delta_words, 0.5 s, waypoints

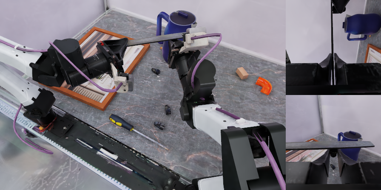R 97 430 550, -20 -28 94, 98 1 21, 19. L -51 414 524, 83 -1 56, 1 100 1, 5. Camera 716, 0 78 62, 100 0 0

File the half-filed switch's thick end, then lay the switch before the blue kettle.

R right 12 tipaway 1 cw 3 tipright 1 close 19 L right 0 tipaway 0 close 5
